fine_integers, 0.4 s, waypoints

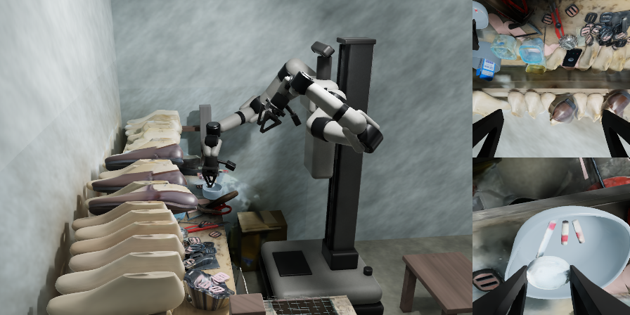R 454 -52 59, 2 -1 -100, 17 99 -1, 37. L 276 247 407, 57 -3 -82, 2 100 -2, 89. Camera 512 1806 859, -9 -94 -34, -100 9 0
45376,-5187,5929,2667,31052,-131,3719,27573,24703,40651,182,25309,-387,8922

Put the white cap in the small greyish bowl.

45246,-4451,3963,2587,30996,73,3319,27572,24703,40651,182,25309,-387,8923
